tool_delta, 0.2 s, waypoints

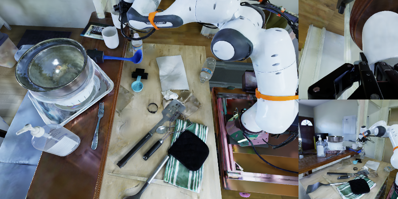R -144 596 865, -25 79 55, -91 0 -41, 13. Camera 862, 0 89 45, 100 0 0

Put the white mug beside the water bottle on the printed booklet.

R499515516499499497487
